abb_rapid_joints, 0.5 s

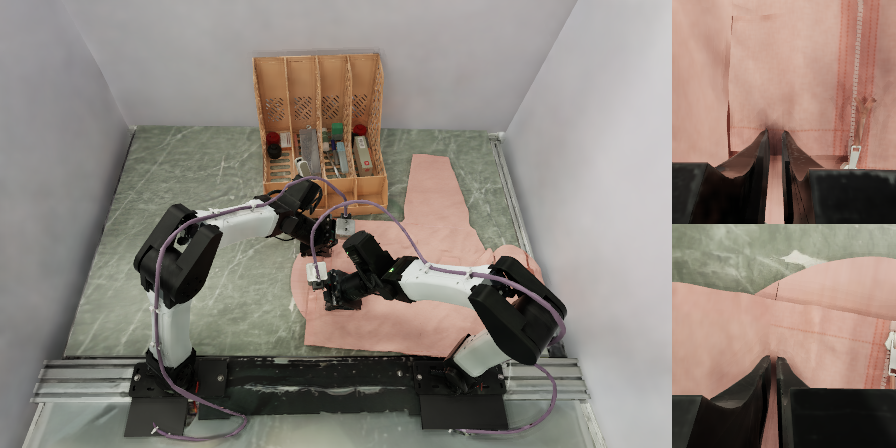R joints 47 87 36 -3 -36 -37, 159 -17 35, -9 75 -65, 99 10 -2, 5. L joints -37 113 71 -20 36 47, 298 -19 37, -4 -71 -70, -100 5 0, 7. Camera -169 -1 947, 52 -3 -86, -1 -100 3
T_ROB_R: MoveAbsJ [46.5,87.1,36.1,-2.6,-35.7,-37.2], vmax, fine, tool0;
T_ROB_R: g_MoveTo 4.8;
T_ROB_L: MoveAbsJ [-37.1,113.3,71.2,-19.9,35.7,47.3], vmax, fine, tool0;
T_ROB_L: g_MoveTo 7.2;

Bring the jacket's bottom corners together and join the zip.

T_ROB_R: MoveAbsJ [46.9,87.0,36.3,-3.2,-35.7,-37.4], vmax, fine, tool0;
T_ROB_R: g_MoveTo 0.0;
T_ROB_L: MoveAbsJ [-35.9,112.0,69.2,-19.3,36.6,48.7], vmax, fine, tool0;
T_ROB_L: g_MoveTo 0.0;
